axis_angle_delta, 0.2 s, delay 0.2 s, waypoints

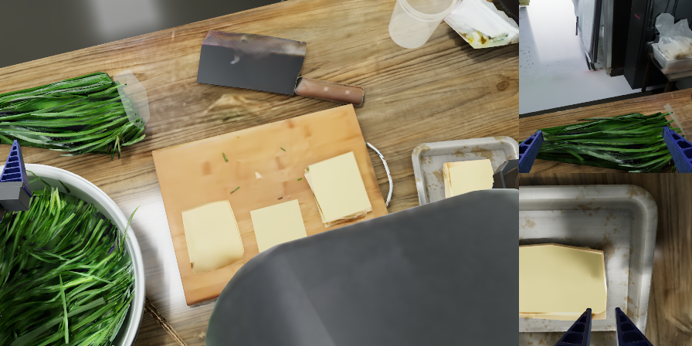R 177 -359 61, -1 -1 -100, -99 17 0, 21. L 432 321 228, 92 -25 -29, -24 -97 4, 103. Camera 128 26 900, 25 -7 -97, -27 -96 0

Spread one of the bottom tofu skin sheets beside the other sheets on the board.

right position: 3.9 4.9 1.4; rotation: 0.36 -0.55 -0.75 0.7; gripper: 2.2
